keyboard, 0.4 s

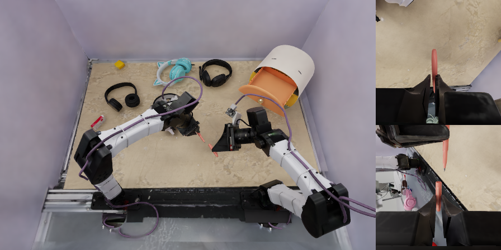R 100 822 321, -86 50 13, 51 80 30, 9. L 27 841 406, 32 89 34, 77 -45 46, 9. Camera 984, -1 89 46, 100 1 0

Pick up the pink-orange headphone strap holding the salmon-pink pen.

R> x9 L> f1 x9
